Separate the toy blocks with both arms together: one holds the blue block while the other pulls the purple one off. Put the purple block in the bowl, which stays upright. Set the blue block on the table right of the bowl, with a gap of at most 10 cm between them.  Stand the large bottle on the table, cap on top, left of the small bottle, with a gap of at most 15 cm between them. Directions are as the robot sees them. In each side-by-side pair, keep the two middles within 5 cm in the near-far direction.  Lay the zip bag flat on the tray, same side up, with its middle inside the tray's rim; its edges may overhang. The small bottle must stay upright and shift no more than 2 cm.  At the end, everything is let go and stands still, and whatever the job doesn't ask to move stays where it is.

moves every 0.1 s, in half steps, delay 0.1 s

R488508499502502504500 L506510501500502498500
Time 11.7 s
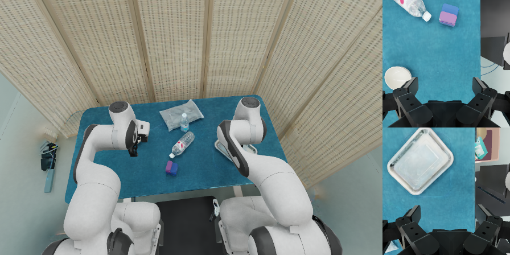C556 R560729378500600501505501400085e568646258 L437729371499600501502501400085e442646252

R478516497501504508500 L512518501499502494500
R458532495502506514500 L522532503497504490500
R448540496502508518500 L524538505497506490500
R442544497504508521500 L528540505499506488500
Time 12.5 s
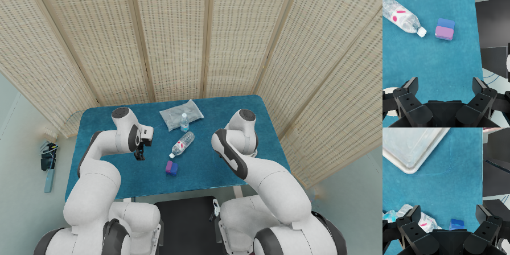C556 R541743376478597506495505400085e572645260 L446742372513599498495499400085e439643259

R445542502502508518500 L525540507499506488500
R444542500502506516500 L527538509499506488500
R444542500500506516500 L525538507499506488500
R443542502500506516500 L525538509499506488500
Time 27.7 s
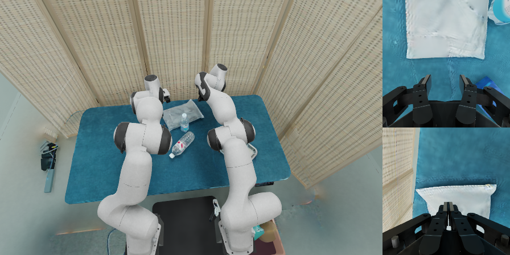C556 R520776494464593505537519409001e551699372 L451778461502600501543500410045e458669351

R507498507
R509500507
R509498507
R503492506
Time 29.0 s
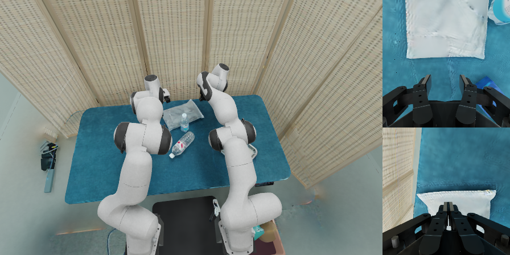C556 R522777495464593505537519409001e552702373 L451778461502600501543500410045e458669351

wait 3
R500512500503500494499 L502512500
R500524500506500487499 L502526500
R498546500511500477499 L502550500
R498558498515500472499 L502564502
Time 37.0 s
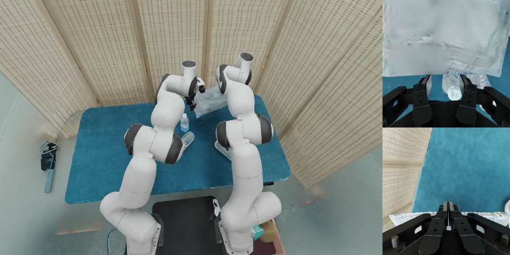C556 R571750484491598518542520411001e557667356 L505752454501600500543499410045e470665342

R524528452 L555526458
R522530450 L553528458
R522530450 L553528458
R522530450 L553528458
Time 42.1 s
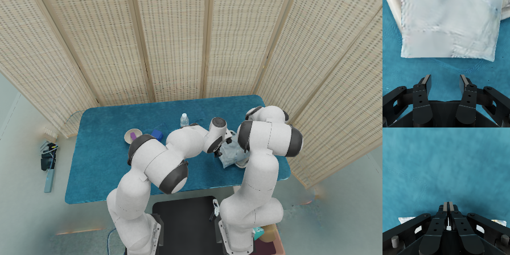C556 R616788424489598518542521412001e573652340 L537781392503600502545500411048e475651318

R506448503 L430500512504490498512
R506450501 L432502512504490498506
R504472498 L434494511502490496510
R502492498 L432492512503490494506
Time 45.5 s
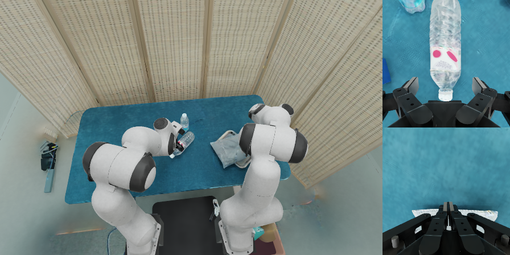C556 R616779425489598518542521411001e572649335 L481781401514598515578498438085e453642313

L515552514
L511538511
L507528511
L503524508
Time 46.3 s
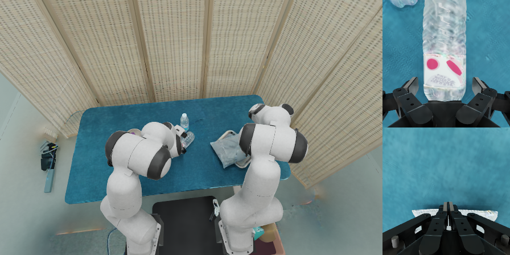C556 R616779425489598518542521411001e572649335 L484794404514598515578498438085e462649324

L502514504
L502512504
L502512504
L502508502500498500460
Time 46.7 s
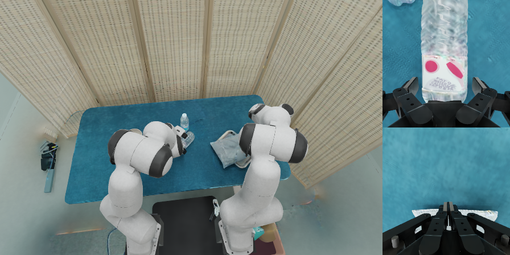C556 R616779425489598518542521411001e572649335 L485797404514598515578498438085e463650326

L502504502500498500460
L502502502502500500460
L500502500502500500460
L498502500500500500460
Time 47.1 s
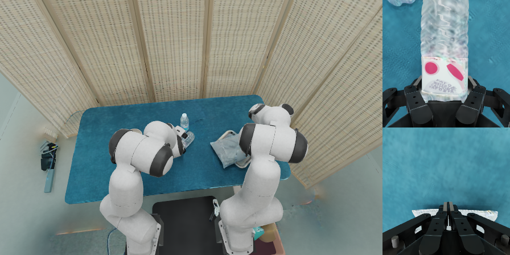C556 R616779425489598518542521411001e572649335 L485797405514598516579499438061e463650327

L498502498500500500460
L498502498500500502460
L498502498500500502460
hold
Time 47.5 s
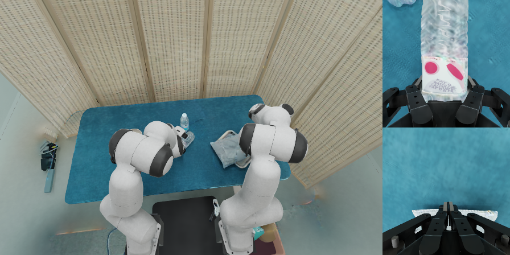C556 R616779425489598518542521411001e572649335 L485797405514598516579499438060e463650327

hold
hold
L489484489
L480464478
L471442472496496496490
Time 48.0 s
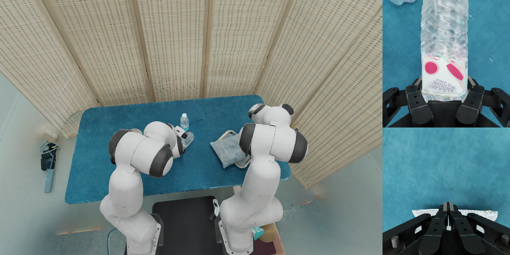C556 R616779425489598518542521411001e572649335 L482795402513598516579499438060e460648324

L468434478495492491490
L460450493491484487490
L457464503490478485490
L460472514488476481490
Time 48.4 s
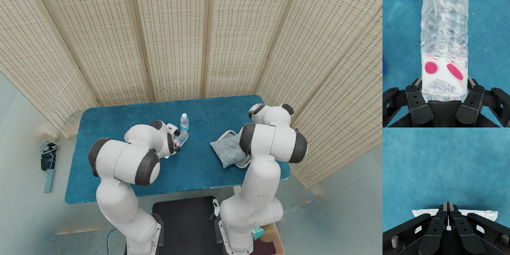C556 R616779425489598518542521411001e572649335 L474785400520597512585489449060e452643315

L461472520486474478490
L465474522486474478490
L469474525486476478490
L477474524484476480490
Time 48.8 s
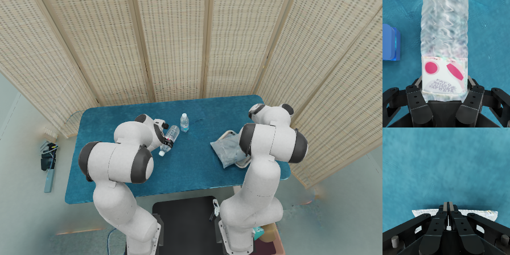C556 R616779425489598518542521411001e572649335 L466780404533594507590471469060e447642315

L479476526482474480490
L483476528482474482490
L487476529482476480490
L494474532480476482490
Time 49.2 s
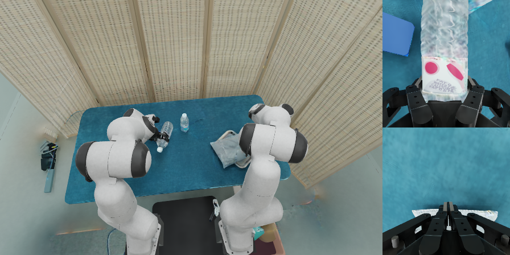C556 R616779425489598518542521411001e572649335 L461775408545589502589455492060e445643318

L496476532480476482490
L502476534480476482490
L506476533478476481490
L510474535478478483490
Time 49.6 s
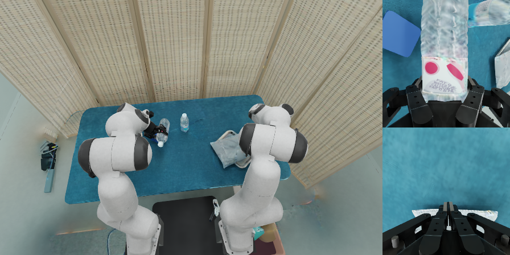C556 R616779425489598518542521411001e572649335 L461771414557582498581444517060e445646324

L514474538478480483490
L516474538476478481490
L512476536476478481490
L512476536476480483490
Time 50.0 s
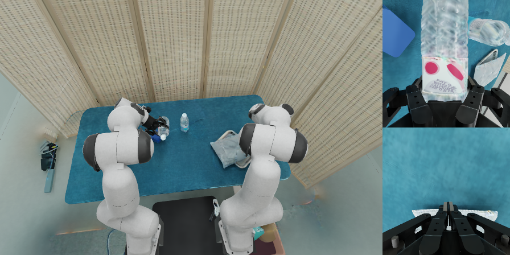C556 R616779425489598518542521411001e572649335 L464767421567574494569440540060e445649331

L514476536476480483490
L512478536474480483490
L508482533474482485490
L506482533474484485490
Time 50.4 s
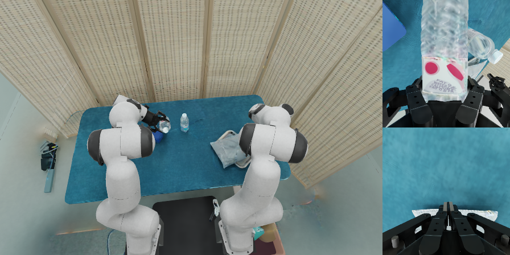C556 R616779425489598518542521411001e572649335 L466763428577564492554443562060e444654338

L508480533472484485490
L505484531472484485490
L503484530472484485490
L503484530472486485490
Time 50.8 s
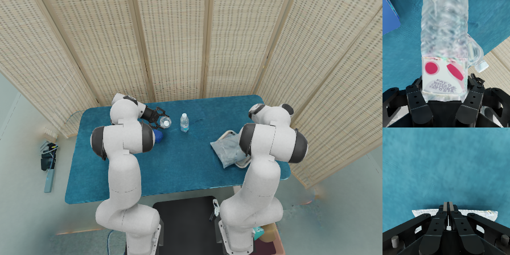C556 R616779425489598518542521411001e572649335 L467761434584553490539453579060e443661346

L501486530470488484490
L499490530467488486490
L497490528469488486490
L497490526470490484490
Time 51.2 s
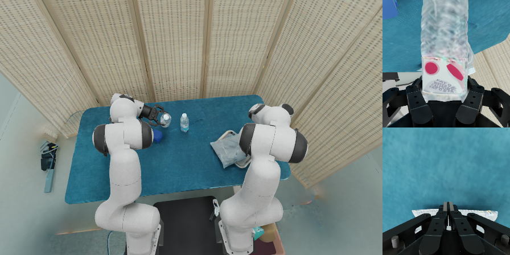C556 R616779425489598518542521411001e572649335 L466760439590541487526471592060e439668352

L497488526468490484490
L495494528469490486490
L497494526473490487490
L500498520477492489490
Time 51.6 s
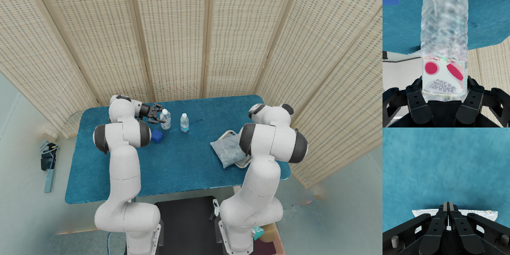C556 R616779425489598518542521411001e572649335 L465760444595528487516491598060e435676358

L498506516481494490490
L499514512489496495490
L501518508494498497490
L501510506496500498490
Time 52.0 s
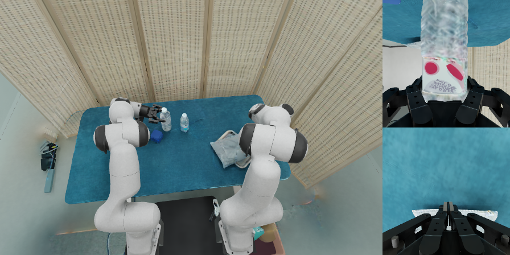C556 R616779425489598518542521411001e572649335 L465764446597522488512500599060e433681361

L503506506
L500508504
L500508502
L502506502
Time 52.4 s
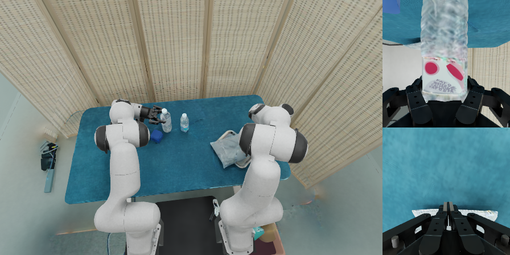C556 R616779425489598518542521411001e572649335 L465766446597521488512501599060e432684362

L502506504
L502508504
L500506504
hold
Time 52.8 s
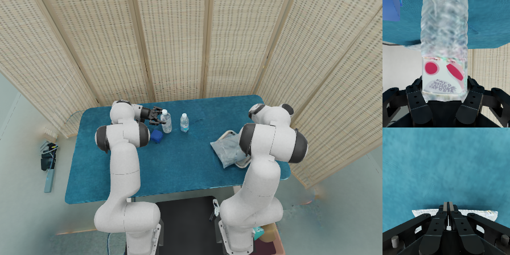C556 R616779425489598518542521411001e572649335 L465768446597521488512501599060e432685362

hold
hold
hold
hold
hold
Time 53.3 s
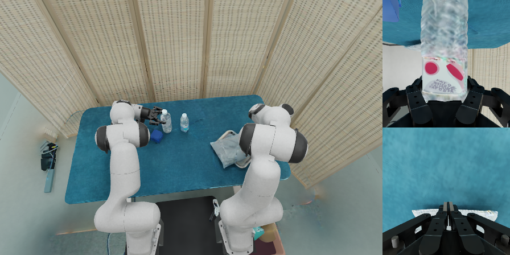C556 R616779425489598518542521411001e572649335 L465768446597521488512501599060e432685362

hold
L500498500500500502525
L500498500500500502525
L496498500500500500525
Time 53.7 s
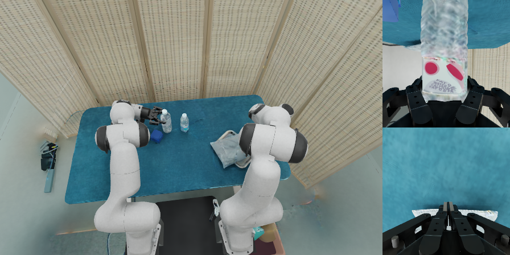C556 R616779425489598518542521411001e572649335 L465768447597522488512501599067e432685362

L492496499500500500518
L470492501500500500510
L451486504
L437480505
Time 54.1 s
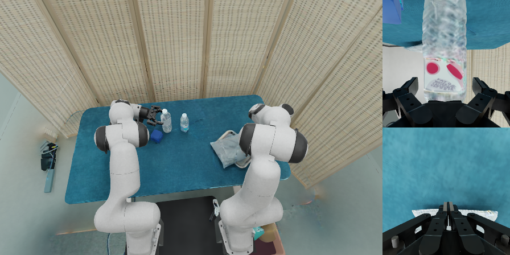C556 R616779425489598518542521411001e572649335 L460767447597522489512500599085e430686362

L437480507
L443470506
L447460506
L453442505
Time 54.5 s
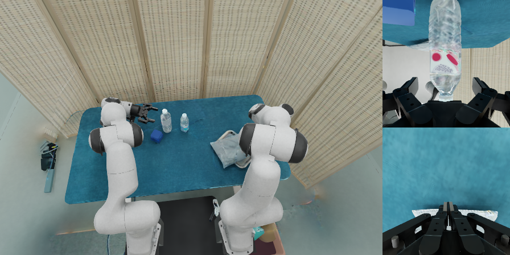C556 R616779425489598518542521411001e572649335 L447761449597522489512500599085e424687362

L457434503
L478458499
L494488497
L506506499
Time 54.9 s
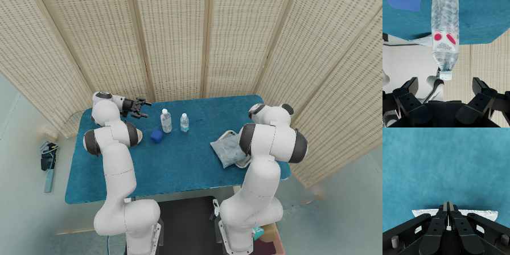C556 R616779425489598518542521411001e572649335 L441753449597522488512501599085e421686360

L502502500
L496494502
L496496500
hold
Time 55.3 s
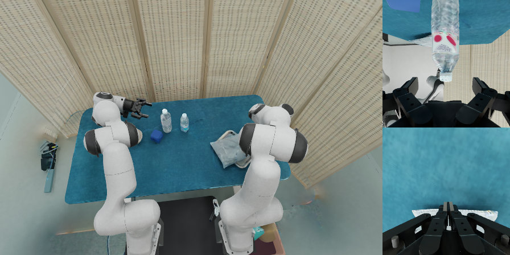C556 R616779425489598518542521411001e572649335 L441753450597522488512500599085e421686361

hold
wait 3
R500500500500502500540
R500500500500502500540
R500500500500500500540
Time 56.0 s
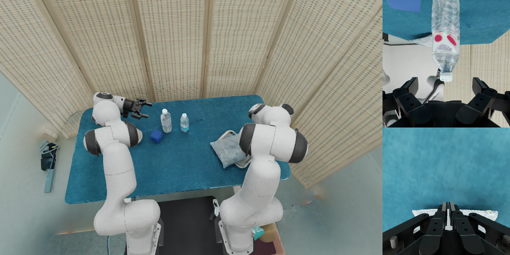C556 R616779425489598518541521411014e572649335 L441753449597522488512501599085e421686361

R500500500500500500540
R500500500500500500540
R500500500500500500540
R500500500500500500540
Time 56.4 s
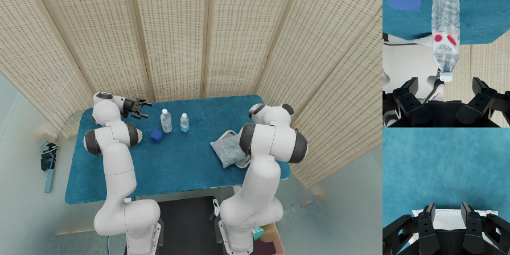C556 R616779425489598518541521411050e572649335 L441753449597521488512501599085e421686361

R500500500500500500534
R500500500500500500525
R500500500500500500516
R500500500500500500507
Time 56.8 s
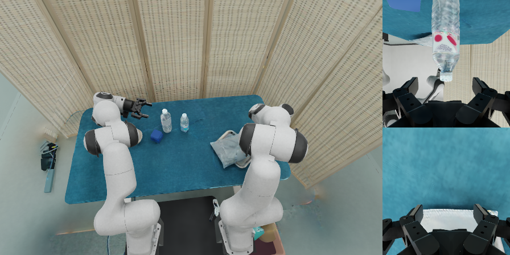C556 R616779425489598518541521411085e572649335 L441753449597521488512501599085e421686361

hold
hold
hold
hold
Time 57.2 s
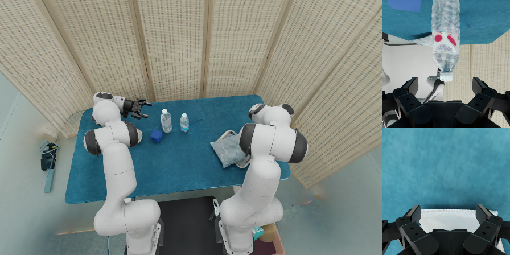C556 R616779425489598518541521411085e572649335 L441753449597522488512501599085e421686361

hold
hold
hold
hold
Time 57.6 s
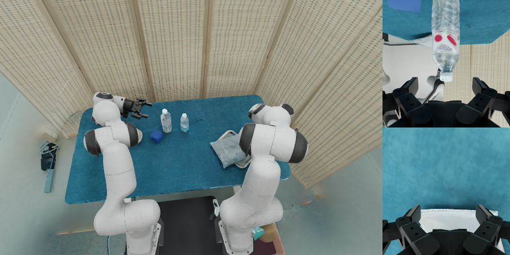C556 R616779425489598518541521411085e572649335 L441753449597522488512501599085e421686361

hold
hold
hold
hold
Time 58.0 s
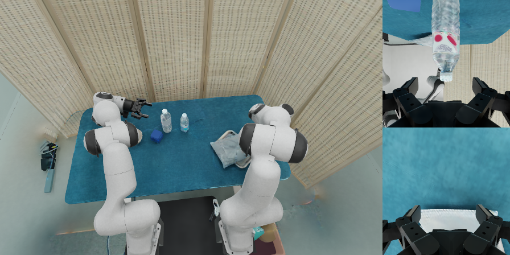C556 R616779425489598518541521411085e572649335 L441753449597522488512501599085e421686361

done
